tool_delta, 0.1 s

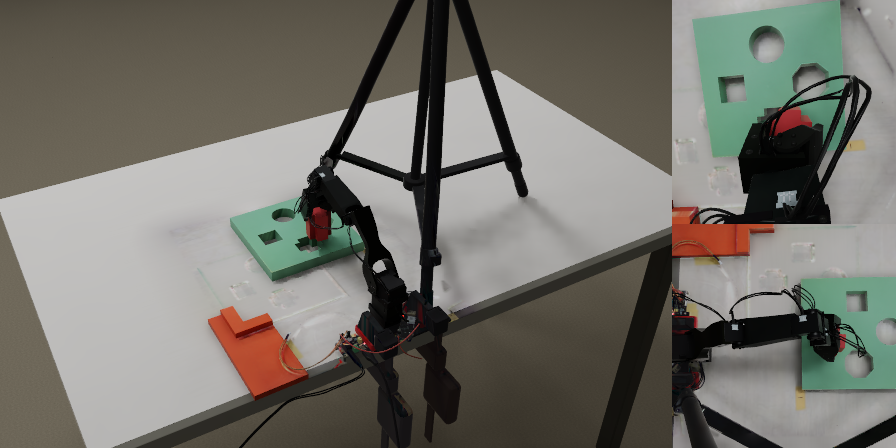R -37 797 1132, -18 95 27, 91 6 40, 41. Camera 872, 0 59 81, 100 0 0

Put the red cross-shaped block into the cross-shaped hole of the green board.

R499491498501500497459
